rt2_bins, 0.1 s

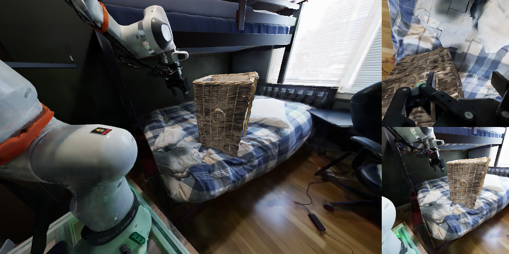R 460 148 410, 23 2 -97, 8 100 4, 88. Camera 24 -305 550, 65 60 -46, 64 -76 -9

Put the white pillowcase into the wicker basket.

0 126 127 106 129 133 122 1
